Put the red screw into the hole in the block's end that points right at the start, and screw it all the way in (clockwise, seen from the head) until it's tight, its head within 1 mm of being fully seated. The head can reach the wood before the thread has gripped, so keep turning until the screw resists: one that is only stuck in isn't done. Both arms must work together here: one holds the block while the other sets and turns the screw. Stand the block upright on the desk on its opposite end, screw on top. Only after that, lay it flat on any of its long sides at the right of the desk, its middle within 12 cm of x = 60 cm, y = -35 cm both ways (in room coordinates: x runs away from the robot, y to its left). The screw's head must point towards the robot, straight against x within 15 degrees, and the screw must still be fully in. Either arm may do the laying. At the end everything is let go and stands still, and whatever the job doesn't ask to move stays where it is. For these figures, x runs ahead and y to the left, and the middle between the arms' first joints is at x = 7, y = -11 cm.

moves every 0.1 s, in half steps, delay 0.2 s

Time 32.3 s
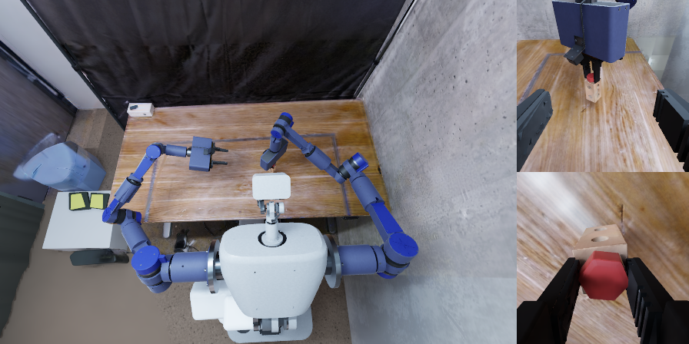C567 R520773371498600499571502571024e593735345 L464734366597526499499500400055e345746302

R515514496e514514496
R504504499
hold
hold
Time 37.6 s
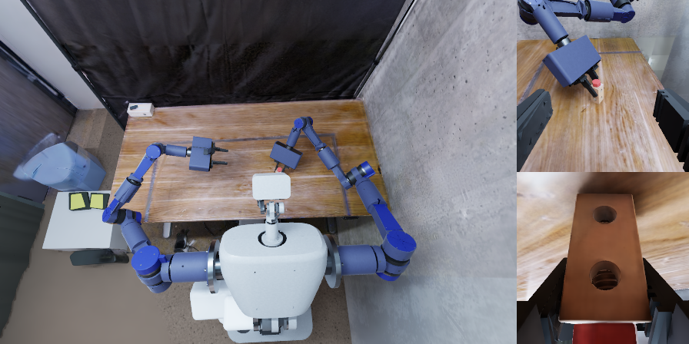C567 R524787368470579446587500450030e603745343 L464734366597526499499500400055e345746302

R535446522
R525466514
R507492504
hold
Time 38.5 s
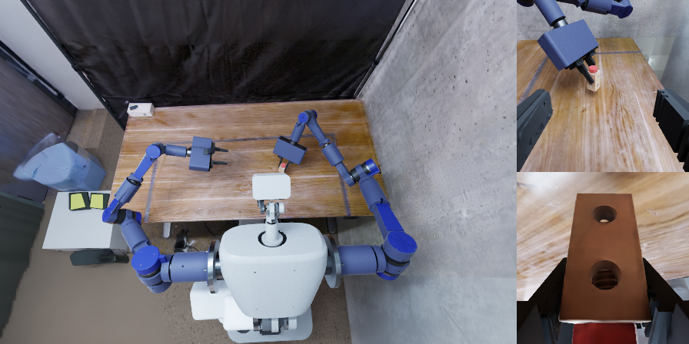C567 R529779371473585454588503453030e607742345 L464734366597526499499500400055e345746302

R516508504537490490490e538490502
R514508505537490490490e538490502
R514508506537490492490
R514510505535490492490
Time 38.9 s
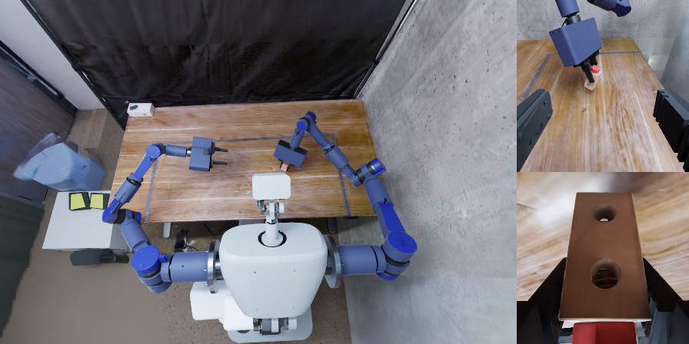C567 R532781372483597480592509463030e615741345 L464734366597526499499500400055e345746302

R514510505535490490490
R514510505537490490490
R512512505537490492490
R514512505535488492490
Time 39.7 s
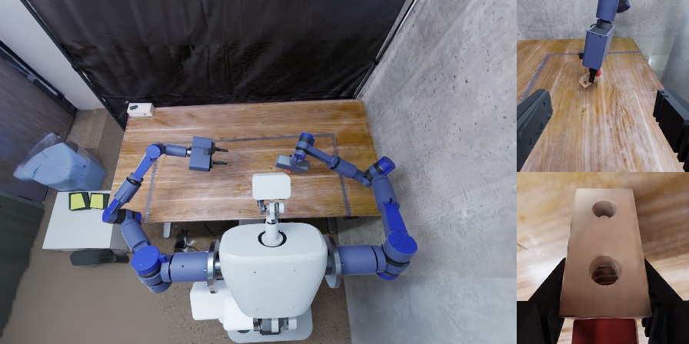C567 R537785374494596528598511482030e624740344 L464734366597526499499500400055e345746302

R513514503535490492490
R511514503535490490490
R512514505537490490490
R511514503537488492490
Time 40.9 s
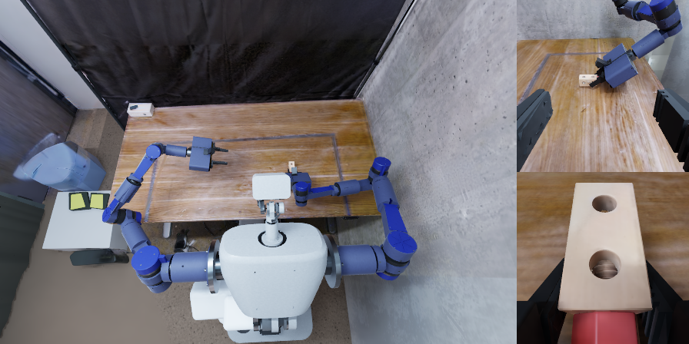C567 R543793376497561579600500504030e630743341 L464734366597526499499500400055e345746302

R500500500500500500517
hold
hold
hold
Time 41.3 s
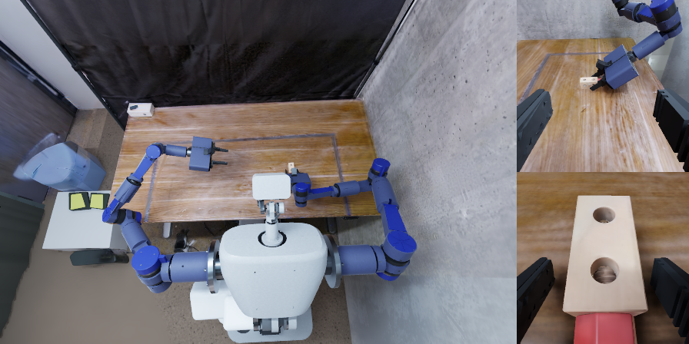C567 R543794376497561579600500504054e630744341 L464734366597526499499500400055e345746302

hold
R500472492
R500446484
R501422479
R501410475
R500444484
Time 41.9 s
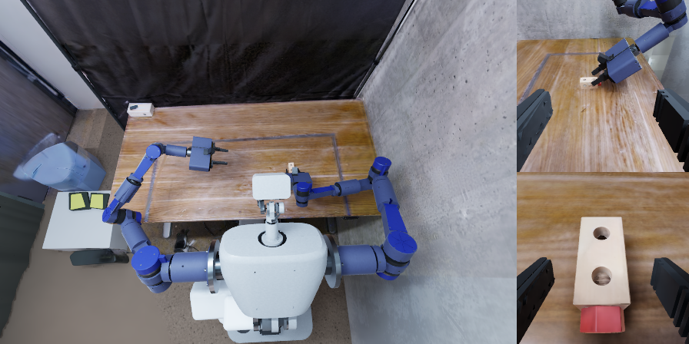C567 R544784373497561579600500504054e629741342 L464734366597526499499500400055e345746302

R499484496
hold
hold
hold
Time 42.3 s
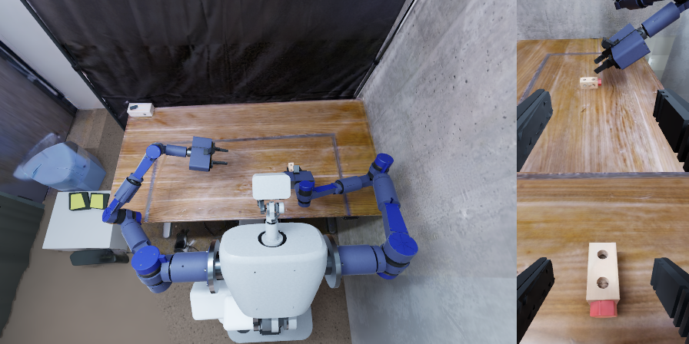C567 R543776371497561579600501504054e627738344 L464734366597526499499500400055e345746302

hold
hold
hold
hold
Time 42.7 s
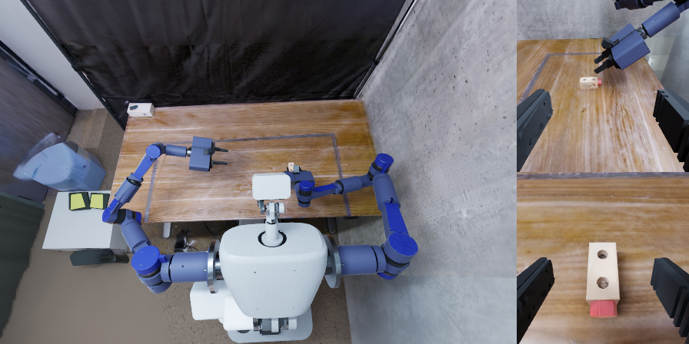C567 R543776371497561579600501504054e627738344 L464734366597526499499500400055e345746302

hold
hold
hold
hold
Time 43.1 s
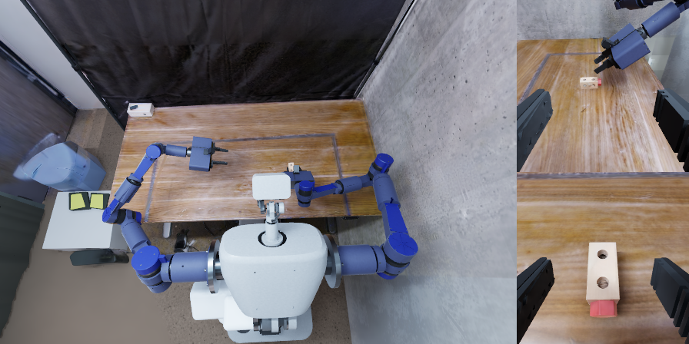C567 R543777371497561579600501504054e627738344 L464734366597526499499500400055e345746302

hold
hold
hold
hold
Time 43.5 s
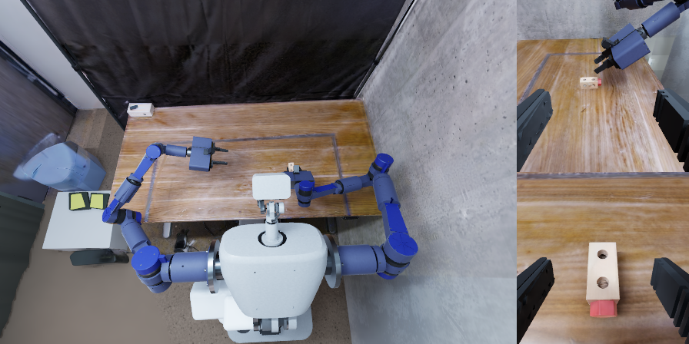C567 R543777371497561579600501504054e627738344 L464734366597526499499500400055e345746302

done
